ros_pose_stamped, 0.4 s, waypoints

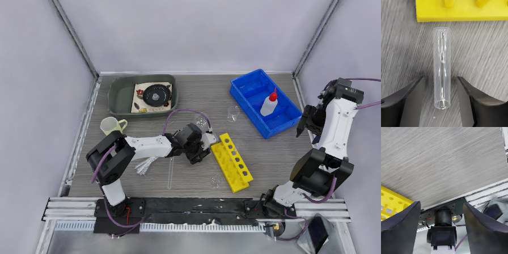R 229 -427 207, 14 -7 -99, -47 -89 0, 54. L 233 -21 22, 22 -57 -79, -93 -38 1, 40. Camera -171 -10 951, 51 3 -86, 1 -100 -2
right_pose: {position: {x: 0.2290, y: -0.4272, z: 0.2069}, orientation: {x: 0.968, y: -0.239, z: 0.078, w: 0.018}}
right_gripper: {position: 0.0541}
left_pose: {position: {x: 0.2332, y: -0.0208, z: 0.0218}, orientation: {x: 0.787, y: -0.527, z: 0.265, w: 0.182}}
left_gripper: {position: 0.0398}

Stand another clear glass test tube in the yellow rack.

right_pose: {position: {x: 0.2282, y: -0.4267, z: 0.2067}, orientation: {x: 0.968, y: -0.238, z: 0.078, w: 0.012}}
right_gripper: {position: 0.0543}
left_pose: {position: {x: 0.2359, y: -0.0284, z: 0.0081}, orientation: {x: 0.784, y: -0.524, z: 0.276, w: 0.184}}
left_gripper: {position: 0.0396}
